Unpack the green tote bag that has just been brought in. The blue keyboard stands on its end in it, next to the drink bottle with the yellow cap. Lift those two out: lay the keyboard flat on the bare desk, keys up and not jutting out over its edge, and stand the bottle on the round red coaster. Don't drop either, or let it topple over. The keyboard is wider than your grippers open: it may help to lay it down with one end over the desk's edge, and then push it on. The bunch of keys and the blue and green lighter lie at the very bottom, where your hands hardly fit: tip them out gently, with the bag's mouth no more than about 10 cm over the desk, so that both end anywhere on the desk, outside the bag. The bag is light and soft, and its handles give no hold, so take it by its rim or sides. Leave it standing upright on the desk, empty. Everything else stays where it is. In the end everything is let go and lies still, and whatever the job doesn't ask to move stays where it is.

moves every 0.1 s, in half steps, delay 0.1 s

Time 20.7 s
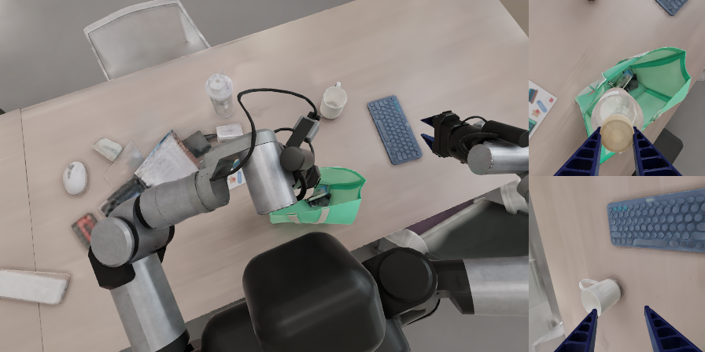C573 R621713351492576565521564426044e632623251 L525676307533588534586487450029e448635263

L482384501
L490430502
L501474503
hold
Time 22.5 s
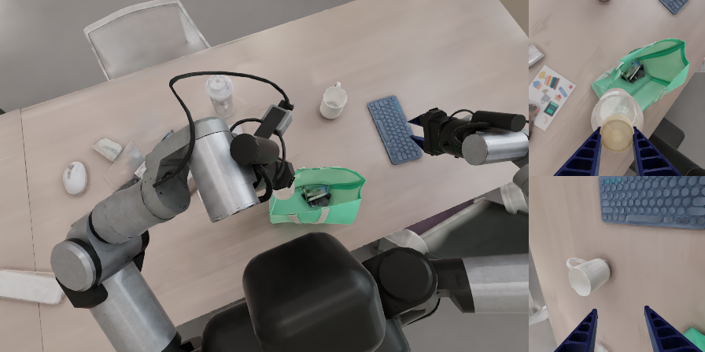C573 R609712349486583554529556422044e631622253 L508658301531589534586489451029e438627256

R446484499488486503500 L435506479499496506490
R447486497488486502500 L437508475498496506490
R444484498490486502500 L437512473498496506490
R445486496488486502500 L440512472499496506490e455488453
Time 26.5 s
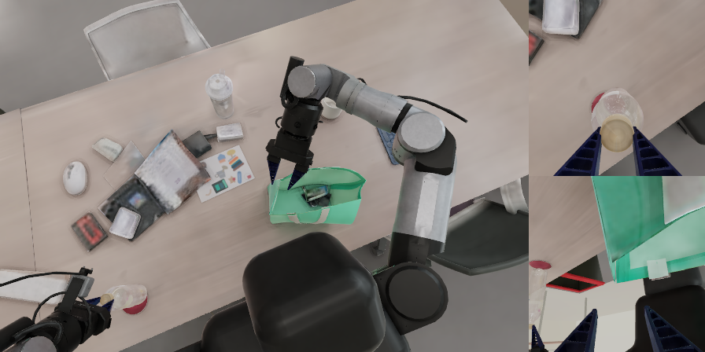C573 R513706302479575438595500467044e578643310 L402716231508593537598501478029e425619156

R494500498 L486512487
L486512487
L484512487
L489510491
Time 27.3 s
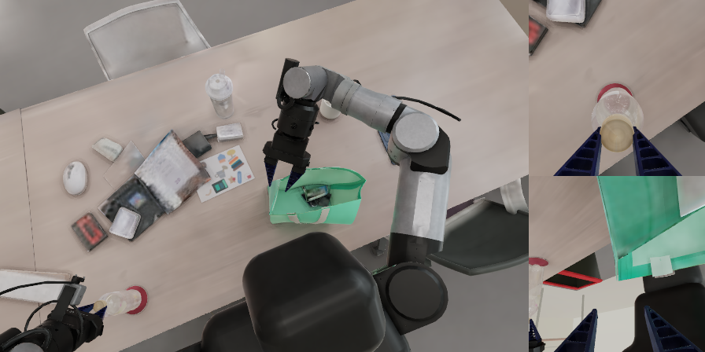C573 R512706302479574437595500468044e576644310 L396720227508593537598500478029e424620156

Re494486498 L494506493
L498504495
L502504496
L501502498
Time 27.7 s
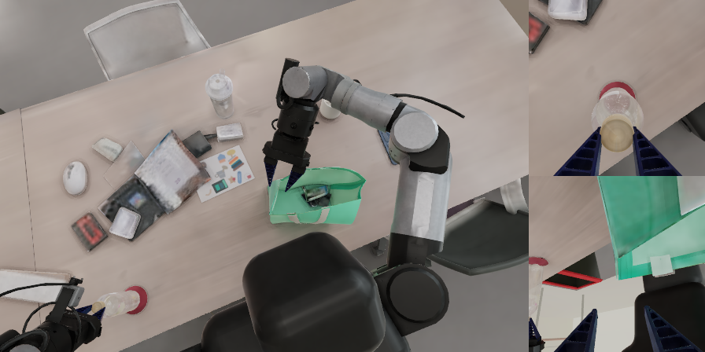C573 R512706302479574437595500468044e575642310 L395720226508593537598500479029e423622155

hold
hold
hold
hold
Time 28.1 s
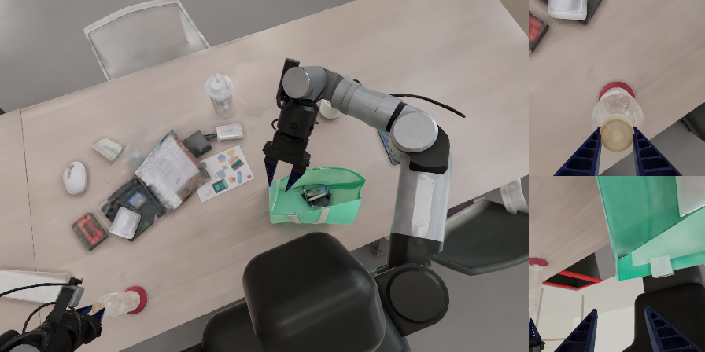C573 R512706302479574437595500468044e575642310 L395720226508593537598500479029e423622155

hold
hold
R499522493492500503500 L498508499
R497544486484500506500 L498516499
R500536489488500502500 L498512499
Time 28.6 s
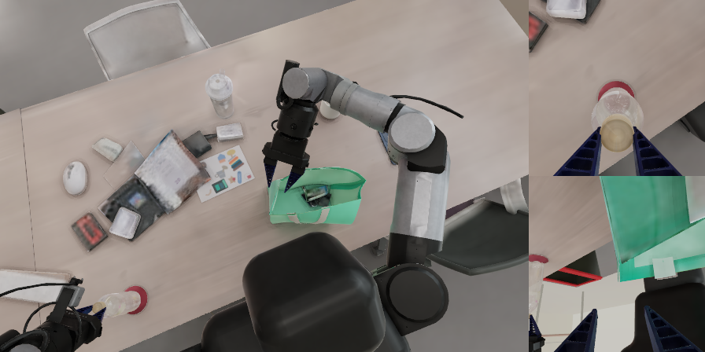C573 R511709301478572434595501469044e574644310 L395721226508593536598500479029e423622155

R499528491491500501500 L498510499
R498532488490500502500 L498512499
R501530487491500501500 L498512499
R499522491493500501500 L498510499
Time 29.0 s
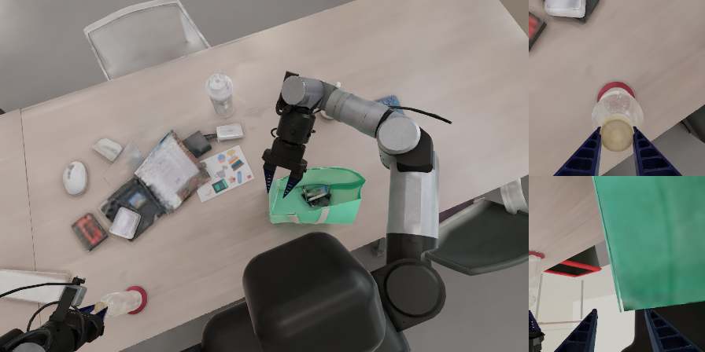C573 R511716299476567429595500469044e572651311 L395724226508593537598500479029e422623156

R498520490493500501500 L496508498
R499518491 L496508498
R501512494496500500500 L498506499
R501512494
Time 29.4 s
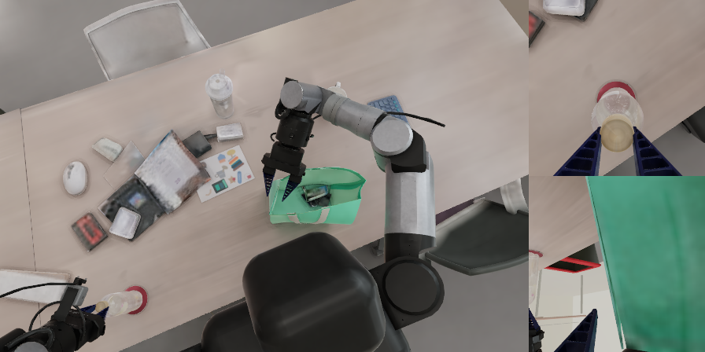C573 R510719297476564427595500469044e571655311 L395725226508593537598500479029e421623157

R501512492 L498504499
R499514491497500501500 L498504499
R499514491495500502500 L501504498
R501512494e489504500 L501506498
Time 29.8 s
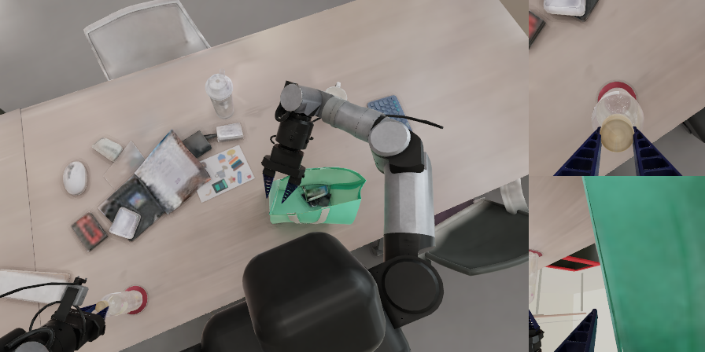C573 R510722296475563426595500468044e570656311 L395726226508593537598500479029e421623157

R502506496e493496501 L501506498
R503504499 L502504496
L502504496
L502504496
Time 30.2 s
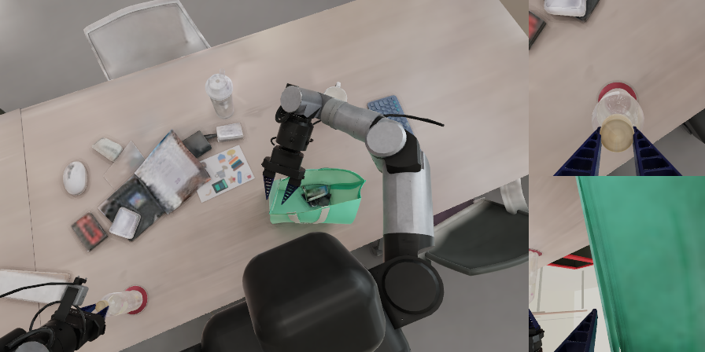C573 R510723296475562425595500468044e570656311 L395726226508593537598500479029e421623157

L502504496
L502504496
L502504496
L502504496
L502504496
L502504496
L502504496
L502504496
L502504496
R500500500500500500460 L502504496500500500523
R500500500500500500460 L502504496500500500523
R500500500500500500472 L502504496500502500518
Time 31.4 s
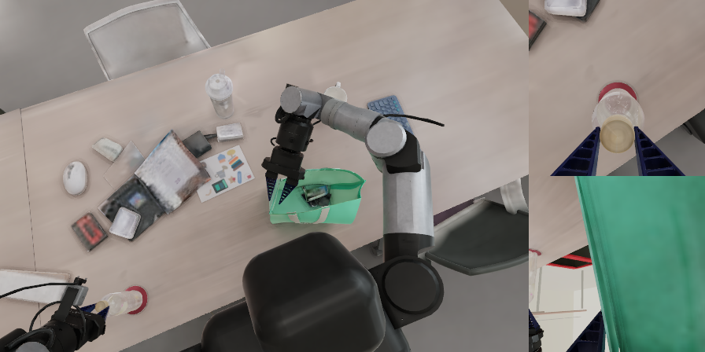C573 R510723296475561425595500468018e570656311 L395726226508593537598500480040e421623157

R500500500500500500492
hold
hold
hold
R504472506505498489496 L496470490
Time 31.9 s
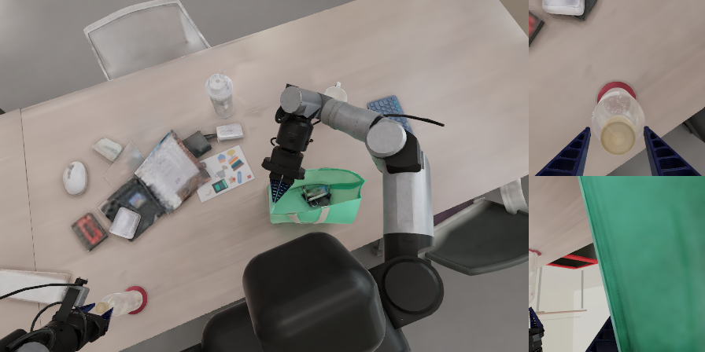C573 R510723296475561425595500468005e570655311 L395726226508593537598500479050e422623156

R505446513511498479496 L492442477
R502456516516494483496 L485432474
R503480512517490486496 L484434476
R505492509516490487496 L485442478
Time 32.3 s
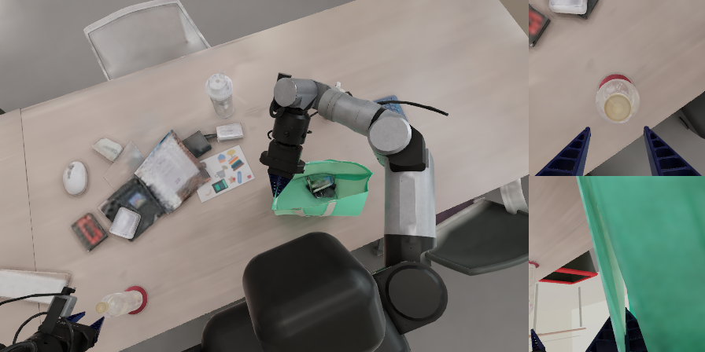C573 R511716298484570430595491470005e568648311 L394716221509593537598499479050e427623152

R502498510517488490496 L483442478e517518475
R503506514522488490496 L482438475e515526474
R499506513522488490496 L483440480
R500506515525486487496 L489466489
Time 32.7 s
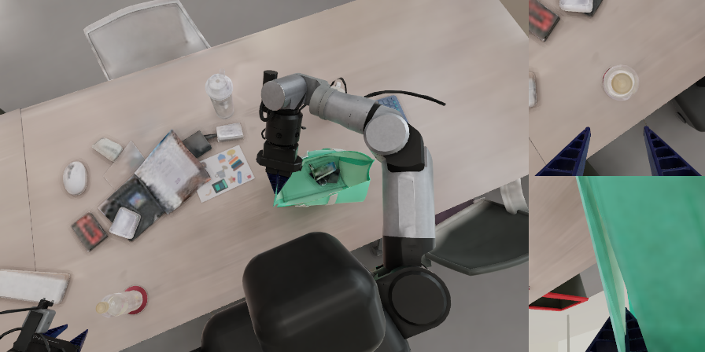C573 R512716301496580440596487476005e564642310 L391704215508593537598499479050e431625147

R501508518529482484496 L496490498
R501508518530480487496 Le492528492
R503510519531480487496 Le491534490
R503512519531480489496
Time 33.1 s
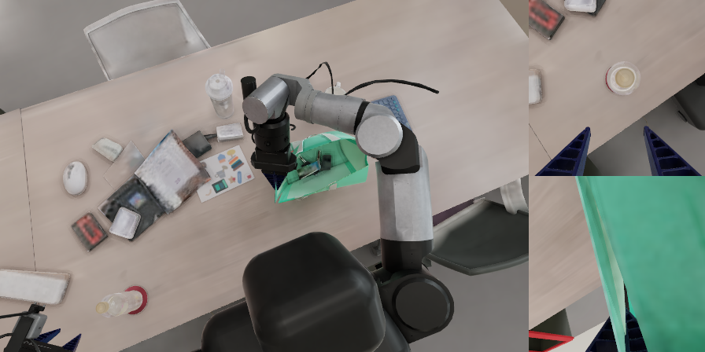C573 R512718305511591459597481484005e558636308 L390701214508593537598500479050e431627146

R502514516529480493496
R504518515530478495496
R505518513529476497496 Le492530494
R504520510528474501496 Le491534492
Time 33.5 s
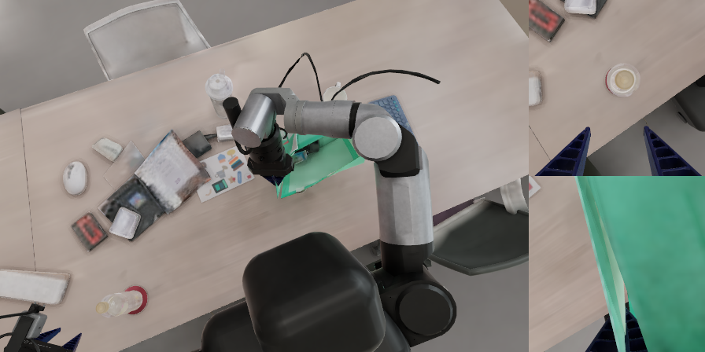C573 R513722309519597483598479494005e556630306 L390701214508593537598500479050e431629145

R504524510526474505496
R507526509525474507496
R508526508527472507496
R506526507527472509496e521496502
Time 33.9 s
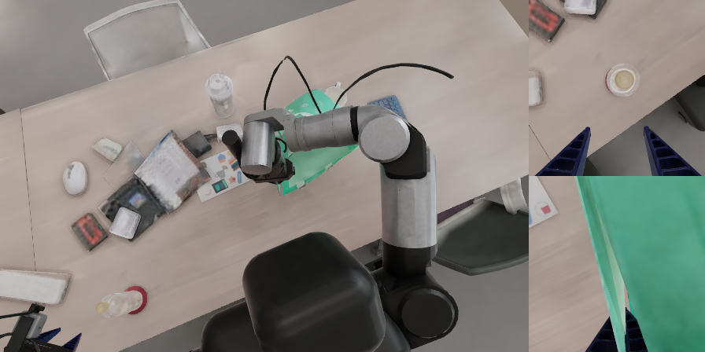C573 R513726311517598504598483506005e557626305 L390701214508592537598500479050e430632145

R507526505525472508496e520502504 Le493528497
R506530501522472509496 Le491528496
R508532501524472510496 L500498504
R508532501522474514496
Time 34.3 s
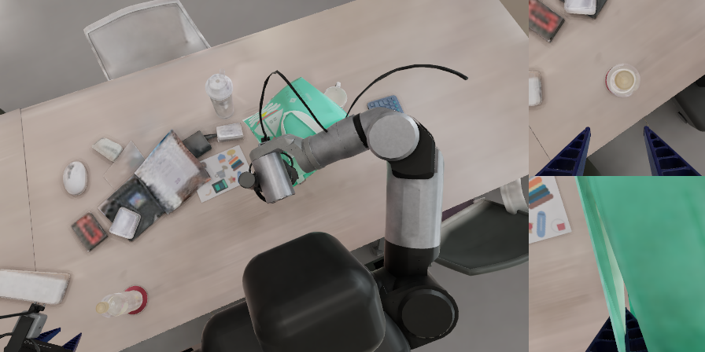C573 R514733314505596529596488525005e561626305 L390701214508592537598500479050e429635144

R508534497520474515496e529524513
R510538496518476519496e540542519
R512542492517478520496 Le494522499
R514546488515478522496 Le494522499
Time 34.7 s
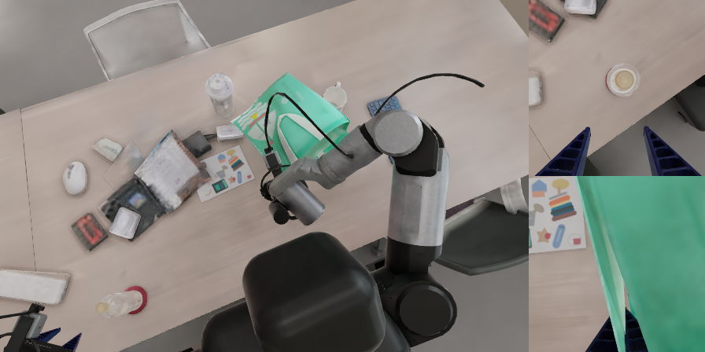C573 R514740315485589544591496541005e567631307 L390701214508593537598500479050e429636144

R514548488514478523496
R518548488511480524496
R518546488510482522496e577580498
R515532491506490511496e552554496
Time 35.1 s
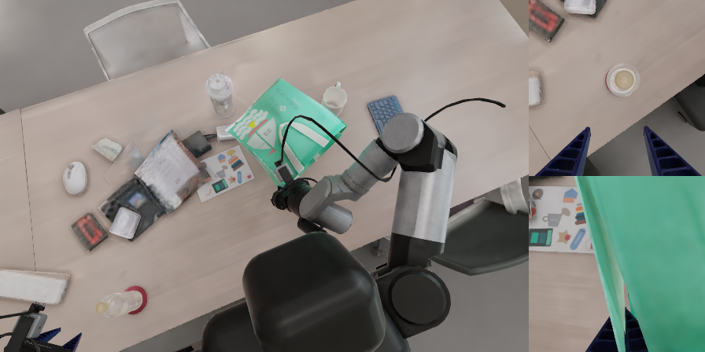C573 R515748314460578549582507556005e579644309 L390701215508592537598500479050e429638144

R511526494507492514496
R503520503512488518496 Le496516500
R516528498506492511497 Le494518499
R508518501509492515497
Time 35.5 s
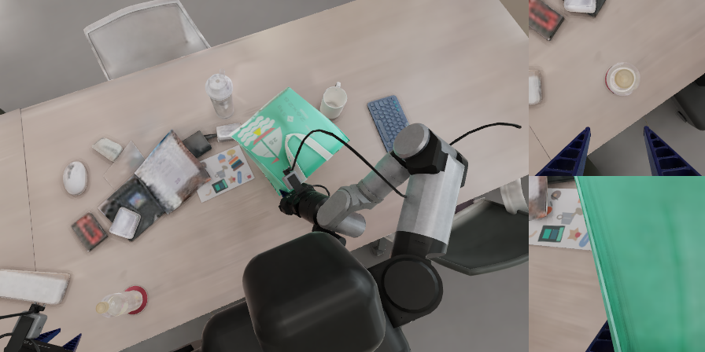C573 R516753313448570549576513563005e589655308 L390701214508593537598500479050e428639143

R506516502511494515497
R509518499509496510497
R506510502510494513497
R503508503512494518497
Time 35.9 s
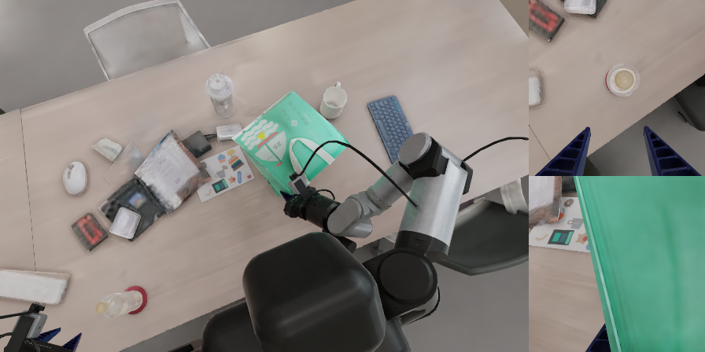C573 R517756312439561550572516568005e594661305 L390701214508592537598500479050e428640143

R507510503514496517497
R507510503514496517497
R503508503512494518497
R505508504513494516497 Le496514500
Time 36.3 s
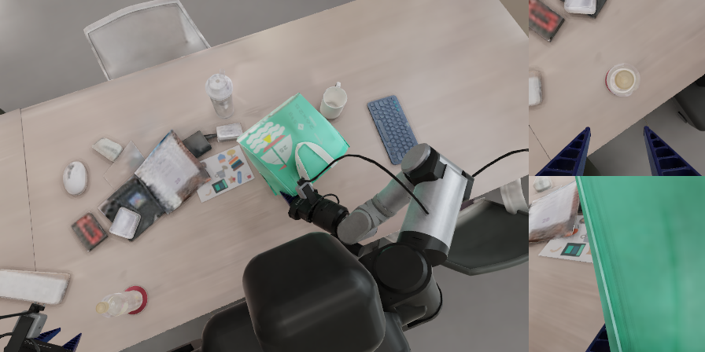C573 R516756312427545552565520573004e599669302 L390701214508592537598500479050e428640143

R503506503514494517497 Le496514500
R504508502514494517497
R506508502509498510497e485522500
R506506502e485506504
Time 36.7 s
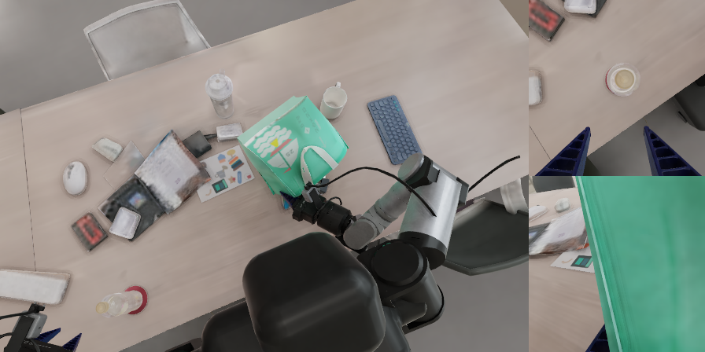C573 R516757312420531552559521578004e599675299 L390701214508593537598500479050e428642143

hold
R500498504
R498498504
hold
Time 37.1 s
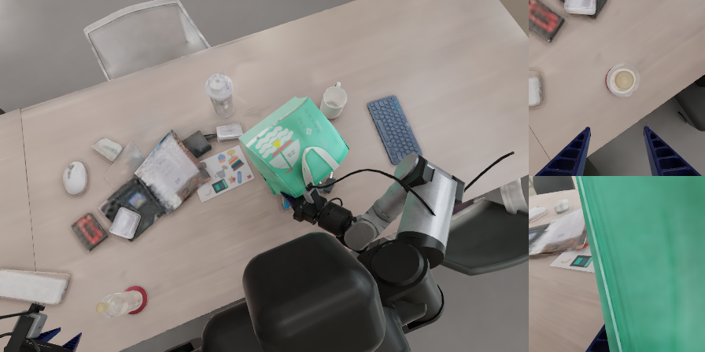C573 R517758313420530553559521578004e598676300 L390701215508592537598500479050e428642143

hold
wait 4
R487492514499500497497
R473482528497502497497
R463472530496504498497
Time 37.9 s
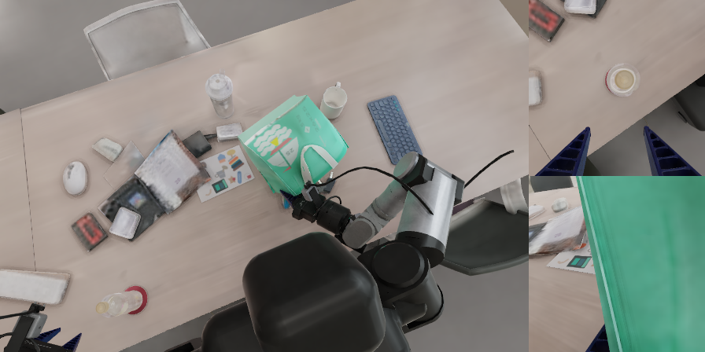C573 R515757315421531553560520577004e597675301 L390701214508593537598500479050e428642143

R466474524494504498497
R469472513487510495497
R470468500482514492497
R465464485477518492497
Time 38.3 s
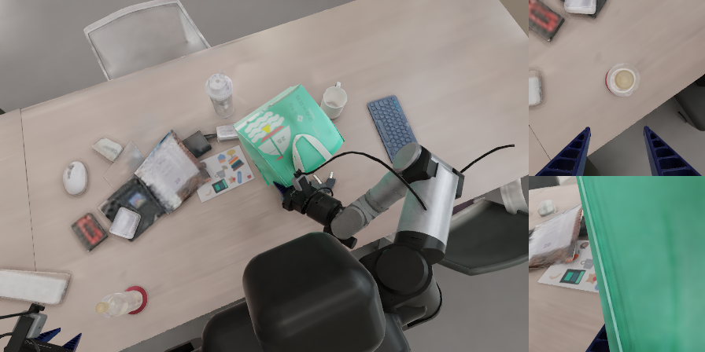C573 R510753320427539556567522571004e594669304 L390701214508593537598500479050e428642143

R469464480473522491497
R464462476473522493497
R464460478475520492497
R466460479475520492497
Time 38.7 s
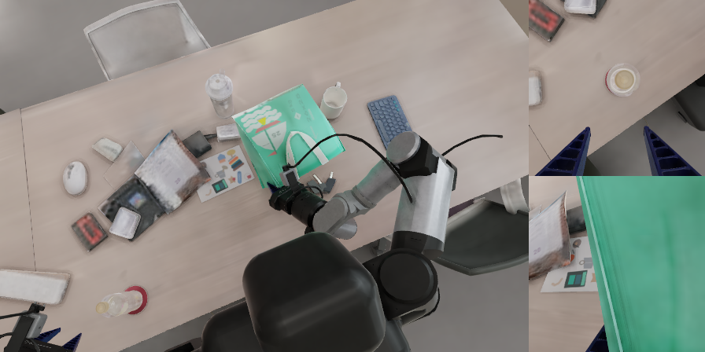C573 R505747317442556559580528553004e586662308 L390701214508593537598500479050e428642143

R466460479473522491497
R466460479473522491497
R464458482477520492497
R465462485478522491497e455468503
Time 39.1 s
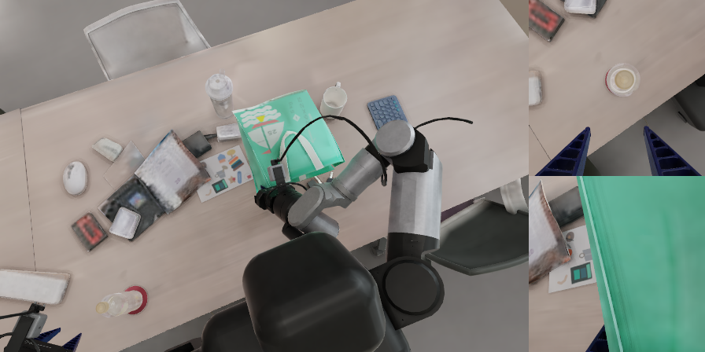C573 R500740312458573554590529532004e575653310 L390701214508593537598500479050e428642143

R466462488476524490497e456472501
R464462487475524493497
R465464490476524496497
R466468488476524496497
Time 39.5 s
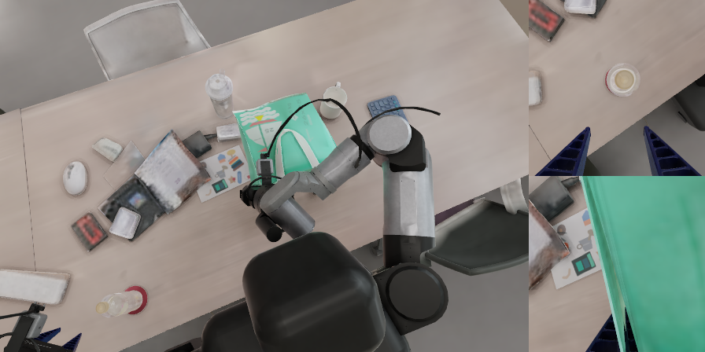C573 R495734309473585545596525510004e566647310 L390701214508593537598500479050e428642143

R466470488475524498497
R465470490477524499497
R467472490476524501497
R465474490473524502497
